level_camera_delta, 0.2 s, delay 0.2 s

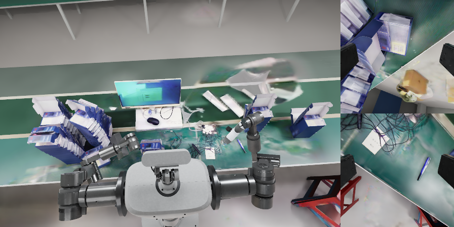R 390 1238 595, -1 98 21, 72 -14 68, 94. L -433 1376 537, -57 82 -3, 45 28 -85, 94. Camera 1556, -1 85 53, 100 1 0

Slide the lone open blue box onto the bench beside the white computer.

R500500500500500500499 L421522507513494522500
